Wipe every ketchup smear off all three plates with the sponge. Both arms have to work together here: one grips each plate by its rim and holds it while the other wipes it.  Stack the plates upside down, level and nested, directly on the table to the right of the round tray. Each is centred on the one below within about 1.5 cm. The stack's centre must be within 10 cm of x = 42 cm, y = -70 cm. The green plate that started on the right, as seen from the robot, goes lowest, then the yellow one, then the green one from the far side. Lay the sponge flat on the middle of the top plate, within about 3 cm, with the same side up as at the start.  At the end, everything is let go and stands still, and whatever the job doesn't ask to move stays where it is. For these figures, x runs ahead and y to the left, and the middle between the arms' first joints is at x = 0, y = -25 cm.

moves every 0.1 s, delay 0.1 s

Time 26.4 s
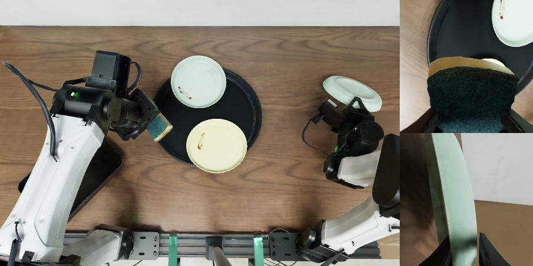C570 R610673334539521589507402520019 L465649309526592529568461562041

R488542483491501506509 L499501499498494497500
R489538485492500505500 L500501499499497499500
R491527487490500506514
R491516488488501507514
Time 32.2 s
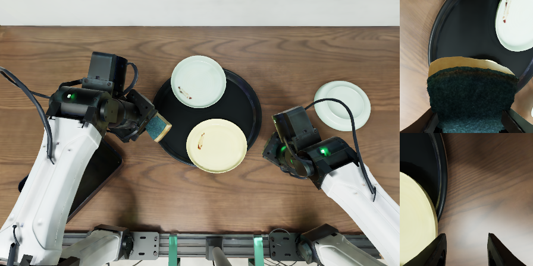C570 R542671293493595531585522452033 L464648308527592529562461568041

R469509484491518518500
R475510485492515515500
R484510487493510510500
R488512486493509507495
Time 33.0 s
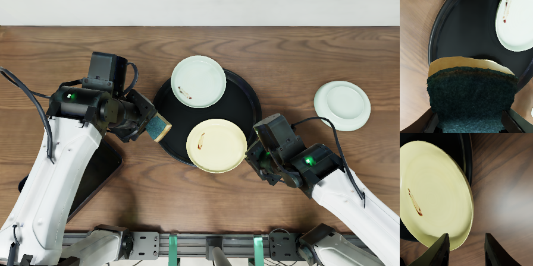C570 R528671288477593527564536432028 L464648308527592529562461568041

R494512489495504504500
R494512489495504504500
R495512489495503503500
R498512490496502502500
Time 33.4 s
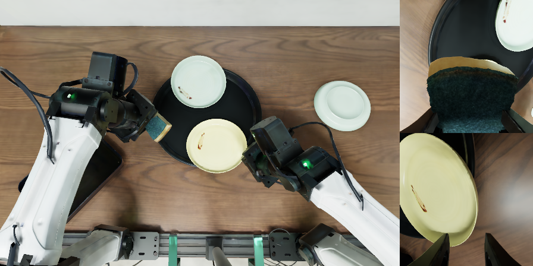C570 R525671287474593527559537429028 L464648308527592529562461568041

R500511492497501501500
R502511492
R502511493
R503511493
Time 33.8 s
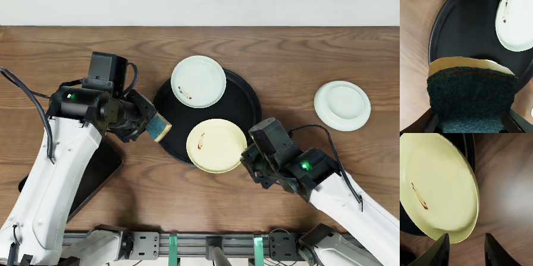C570 R524671286473592527557538427028 L464648308527592529562461568041

R503511493
R502509494
R501504497
R500502499
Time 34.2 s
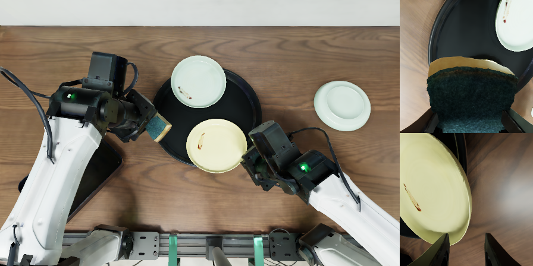C570 R525674285473593525557536427028 L464648308527592529562461568041

hold
hold
R497511502
R494520504501500501500
R493529502500500500500
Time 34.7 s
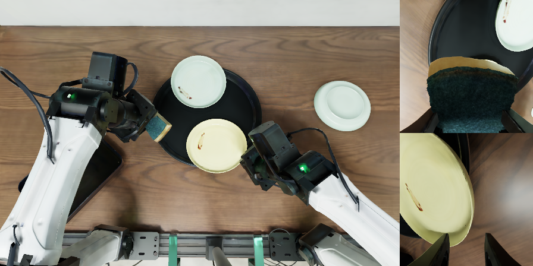C570 R524675286471592527557539428028 L464648308527592529562461568041

R495532499498501499500
R498526498498501499500
R498521500497501498500
R498518501497501498500
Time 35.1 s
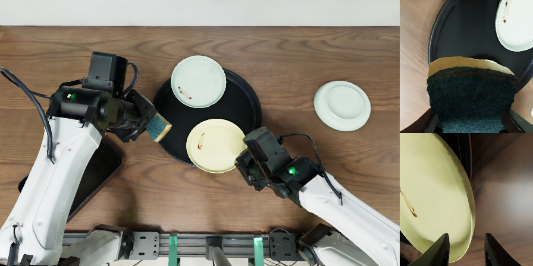C570 R521682287469591529557542429028 L464648308527592529562461568041

R498517501497501498500
R499516500498501498500
R499515500498501498500
R499514500498502498500
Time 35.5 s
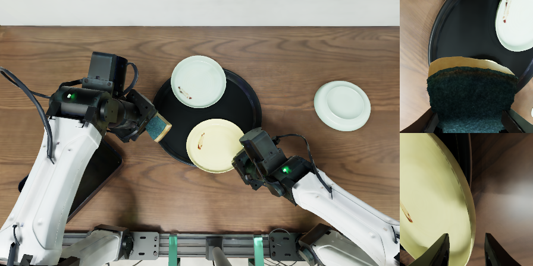C570 R520686288469591528557541429028 L464648308527592529562461568041

R500514501497502498500
R501514501498502498500
R502511500498501498500
R503508499498501498500
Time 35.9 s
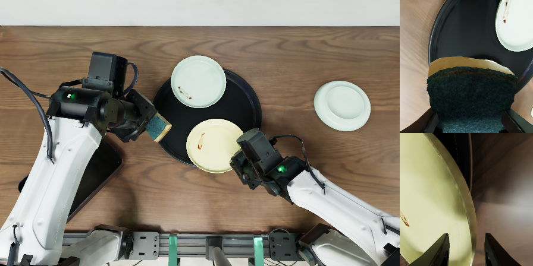C570 R519688288469591528557542429028 L464648308527592529562461568041

R502507499498501498500
R502506500498501498500
R502506499498501498500
R502504500
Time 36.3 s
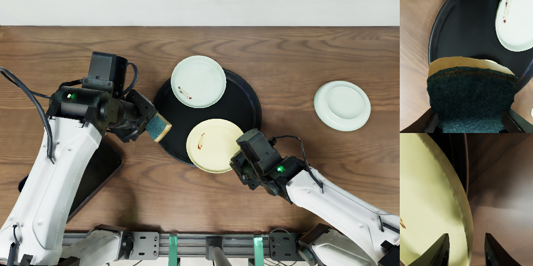C570 R519690288469591527557540429028 L464648308527592529562461568041

R501502501
R501502501
hold
hold
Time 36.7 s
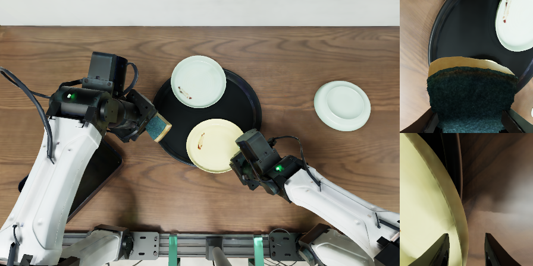C570 R519691288470592526557539428028 L464648308527592529562461568041

hold
hold
R500499501500501499472 L501500500500500500490
R500499501500501500472
R500499501500500500492
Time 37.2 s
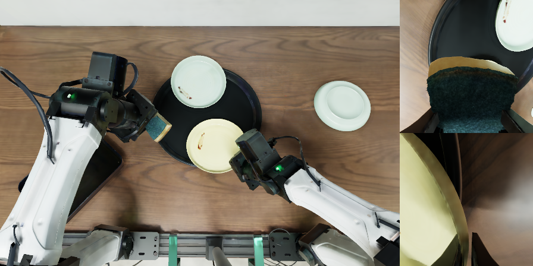C570 R520691288471592526557539428008 L464648308527592529562461568040

R499498501
R499498501
R499498501
R499483502 L511501503
R499468503 L522502505
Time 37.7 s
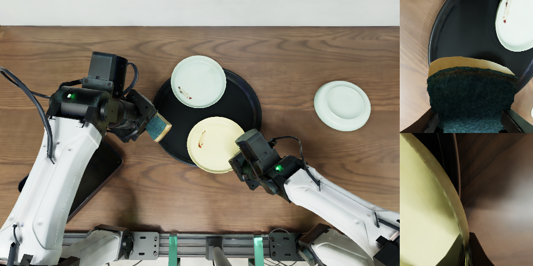C570 R520691287472592526557538427004 L464649309527592529562461568040

R497466507503500502496 L522502505
R493460516509501503496 L524501506
R494461516510503501496 L528499509501497500490
R497468521515506498496 L535498511
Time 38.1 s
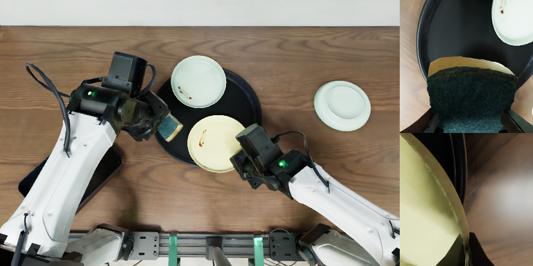C570 R521684287474593524557535426004 L472651309527592527563462568040

R497474525519509496496 L536495513501496500490
R499481527522512494496 L536492515503496499490
R501482529523514493497 L536492516503496499490
R504485530524516492497 L536493515503496499490
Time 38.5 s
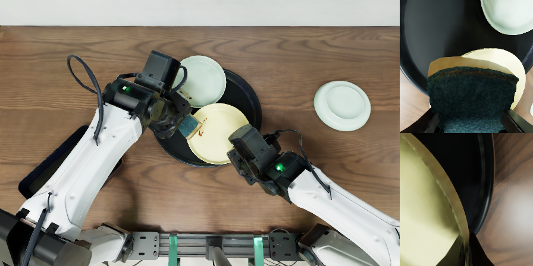C570 R519679293481589540556544429004 L484654312527593525563463569040

R507489529523517491497 L537493516503496500490
R509493526521517490497 L534493515503496500490
R511495522518515491497 L530492514504496499490
R511494519516513492497 L525491513504497499490
